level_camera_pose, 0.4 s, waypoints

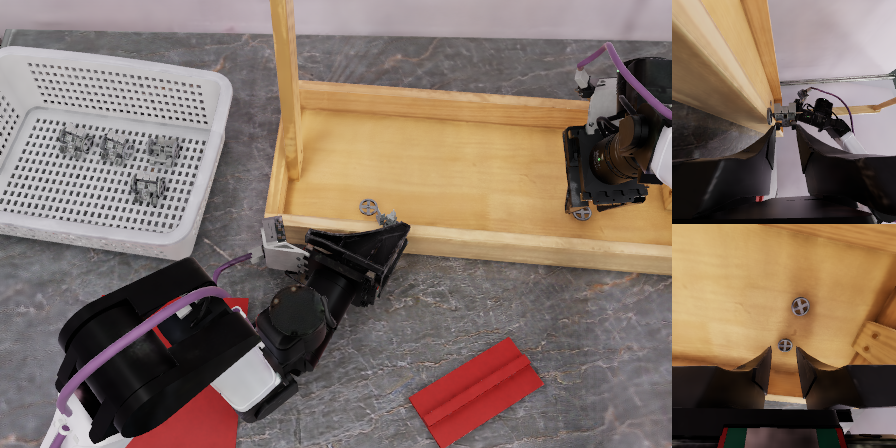R 331 806 468, -3 92 39, 100 0 8, 38. L 69 763 391, 47 2 88, 2 -100 1, 31. Camera 841, 0 88 47, 100 0 0
R583702367497592539600500508038 L517691348547502588502400501031

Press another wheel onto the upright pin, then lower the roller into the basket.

R583705367497592540600500508039 L518692348547502588502400501000
